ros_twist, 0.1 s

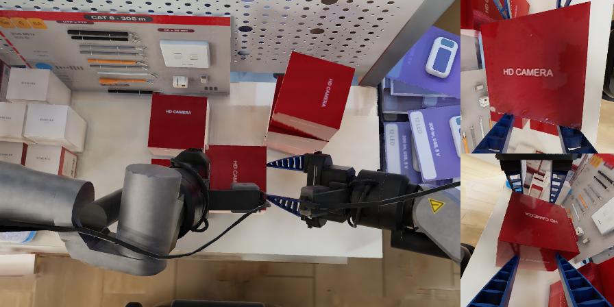R 315 -76 164, 17 87 -47, 94 0 35, 51. L 314 45 171, 33 -20 -92, -94 -1 -33, 51. Camera 198 -8 994, 19 1 -98, 4 -100 0

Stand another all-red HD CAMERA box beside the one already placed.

right_twist: {linear: {x: -0.010, y: -0.021, z: -0.056}, angular: {x: 0.08, y: 0.03, z: 0.01}}
right_gripper: {position: 0.050}
left_twist: {linear: {x: -0.004, y: -0.019, z: -0.049}, angular: {x: 0.03, y: -0.02, z: -0.03}}
left_gripper: {position: 0.050}
